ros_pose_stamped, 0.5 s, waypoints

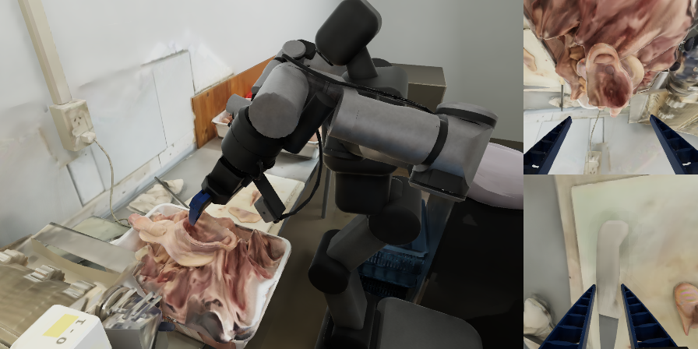R 416 13 54, 27 -9 -96, -96 5 -28, 33. L 208 487 301, 50 -2 -87, 5 100 0, 100. Camera -89 910 677, 34 -78 -52, -92 -40 0
right_pose: {position: {x: 0.4165, y: 0.0131, z: 0.0544}, orientation: {x: -0.677, y: 0.722, z: -0.125, w: 0.070}}
right_gripper: {position: 0.0331}
left_pose: {position: {x: 0.2075, y: 0.4868, z: 0.3008}, orientation: {x: 0.025, y: 0.966, z: -0.005, w: 0.258}}
left_gripper: {position: 0.0999}

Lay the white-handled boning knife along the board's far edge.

right_pose: {position: {x: 0.4173, y: 0.0141, z: 0.0334}, orientation: {x: -0.678, y: 0.721, z: -0.125, w: 0.071}}
right_gripper: {position: 0.0000}
left_pose: {position: {x: 0.2074, y: 0.4868, z: 0.3008}, orientation: {x: 0.025, y: 0.966, z: -0.005, w: 0.257}}
left_gripper: {position: 0.1010}
